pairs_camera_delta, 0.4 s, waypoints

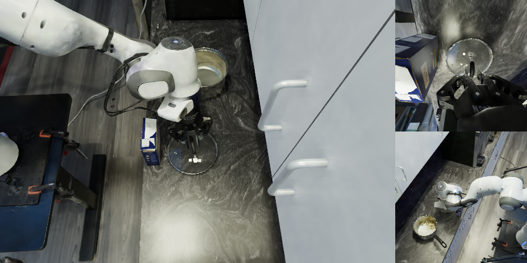R -16 36 899, 9 69 71, 97 -23 9, 32. Camera 880, 0 -46 -89

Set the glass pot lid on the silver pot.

position x=+0 y=-3 z=-6 rotation rx=-0.1 ry=-0.3 rz=+0.1 grip=-32
